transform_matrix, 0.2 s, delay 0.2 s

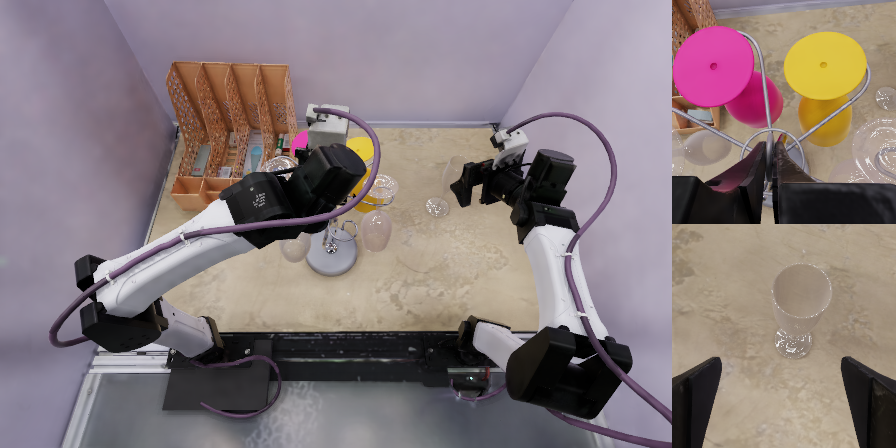R 348 -313 237, 85 30 -44, 33 -94 0, 89. L 271 21 366, 91 -13 -39, -14 -99 1, 4. Camera -112 11 856, 48 -1 -87, -1 -100 0
right matrix: 0.412 0.329 0.850 0.348 0.141 -0.944 0.297 -0.313 0.900 -0.002 -0.435 0.237; gripper: 0.089
left matrix: 0.392 -0.142 0.909 0.271 -0.047 -0.990 -0.135 0.021 0.919 0.010 -0.394 0.366; gripper: 0.004

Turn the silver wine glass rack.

right matrix: 0.411 0.330 0.850 0.348 0.143 -0.944 0.297 -0.313 0.900 -0.001 -0.435 0.237
left matrix: 0.388 -0.064 0.919 0.271 -0.045 -0.998 -0.051 0.036 0.921 -0.022 -0.390 0.366; gripper: 0.000
